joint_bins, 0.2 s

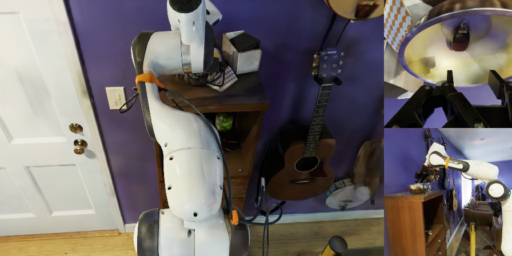R joints -21 6 23 -65 -8 113 8, 694 -16 704, 67 -5 -74, 9 100 0, 50. Camera -188 0 1212, 73 -2 -69, -1 -100 1

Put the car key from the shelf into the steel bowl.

128 125 128 139 129 119 127 149
